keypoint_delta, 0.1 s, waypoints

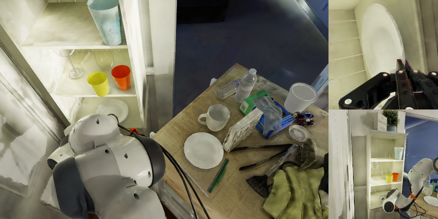R -294 876 555, 26 49 83, -14 87 -47, 5. Camera 922, 0 81 59, 100 0 0

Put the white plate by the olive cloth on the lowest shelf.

R499520511495504500496496504
